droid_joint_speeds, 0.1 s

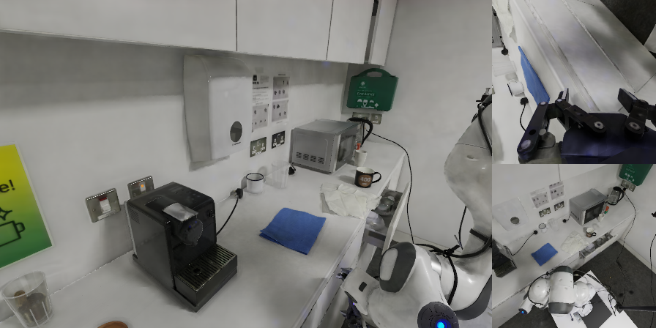R joints 1 5 52 -150 -67 122 65, 348 212 -23, 55 -49 -67, -45 50 -74, 88. Camera 226 789 590, 61 -71 -36, -76 -65 0

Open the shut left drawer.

[0.36, 0.56, -0.19, -0.02, -0.80, -0.65, 0.27, 0.00]
